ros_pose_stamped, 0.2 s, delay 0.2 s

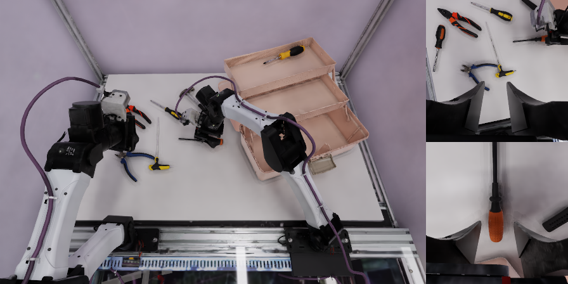R 381 34 27, 2 34 -94, 99 -12 -2, 59. L 258 277 245, 75 -16 -65, -21 -98 0, 40. Camera -126 11 858, 51 2 -86, 1 -100 -2
right_pose: {position: {x: 0.3806, y: 0.0339, z: 0.0268}, orientation: {x: -0.738, y: -0.653, z: -0.121, w: 0.121}}
right_gripper: {position: 0.0594}
left_pose: {position: {x: 0.2581, y: 0.2769, z: 0.2450}, orientation: {x: 0.902, y: -0.095, z: 0.419, w: 0.044}}
left_gripper: {position: 0.0397}

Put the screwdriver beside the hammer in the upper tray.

right_pose: {position: {x: 0.3801, y: 0.0360, z: 0.0149}, orientation: {x: -0.736, y: -0.656, z: -0.123, w: 0.116}}
right_gripper: {position: 0.0603}
left_pose: {position: {x: 0.2581, y: 0.2769, z: 0.2449}, orientation: {x: 0.902, y: -0.095, z: 0.418, w: 0.045}}
left_gripper: {position: 0.0398}
